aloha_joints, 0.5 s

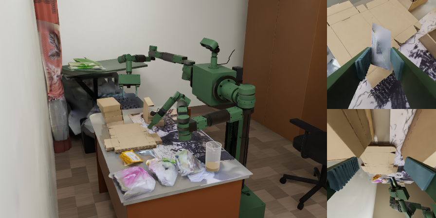R joints 7 27 3 -98 113 77 130, 453 -373 214, 12 47 -88, -99 10 -8, 86. L joints 4 82 3 -119 -50 73 -78, 407 -25 115, 40 -46 -79, -65 -75 10, 35. Camera 944 1676 876, -32 -88 -34, -94 34 0
[0.063, 1.431, 0.055, -2.076, -0.880, 1.266, -1.361, 0.40, 0.122, 0.464, 0.058, -1.716, 1.977, 1.341, 2.263, 1.00]

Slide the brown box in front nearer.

[0.023, 1.743, 0.158, -1.988, -0.797, 1.066, -1.192, 0.32, 0.122, 0.464, 0.058, -1.717, 1.977, 1.341, 2.263, 1.00]
